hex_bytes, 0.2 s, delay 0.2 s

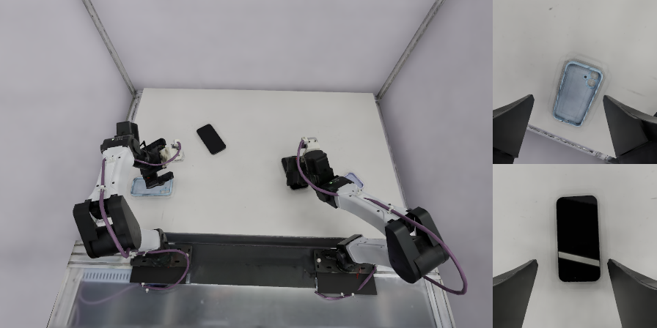R 192 868 460, -18 64 75, 98 6 18, 90. L -303 831 445, 38 88 28, 30 17 -94, 90. Camera 949, 0 87 49, 100 0 0

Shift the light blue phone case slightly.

7B28128527EE7D87E80007177EA8667C174D8DC000
